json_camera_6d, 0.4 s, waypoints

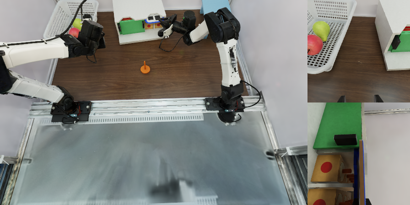R 40 -490 899, -86 -45 23, -2 -44 -90, 5. L -294 -329 764, -15 -58 80, 99 -14 7, 30. Camera 746, 0 -39 -92
{"right": {"position": [0.040, -0.490, 0.899], "rotation": [-0.503, 0.781, -0.369, -0.018, -0.437, -0.900], "gripper": 0.005}, "left": {"position": [-0.294, -0.329, 0.764], "rotation": [-0.072, -0.800, -0.596, 0.987, -0.144, 0.074], "gripper": 0.030}}

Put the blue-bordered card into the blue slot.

{"right": {"position": [0.041, -0.494, 0.904], "rotation": [-0.514, 0.787, -0.342, -0.015, -0.407, -0.914], "gripper": 0.000}, "left": {"position": [-0.294, -0.329, 0.764], "rotation": [-0.082, -0.804, -0.589, 0.985, -0.155, 0.075], "gripper": 0.030}}
